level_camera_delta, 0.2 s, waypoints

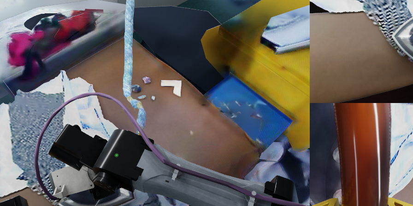R -132 608 231, -31 90 29, -34 -39 85, 28. L -282 499 101, -16 88 44, 93 -1 36, 93. Camera 805, 0 82 57, 100 0 0

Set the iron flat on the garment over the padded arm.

R486518508504504507472 L500500500500500500501
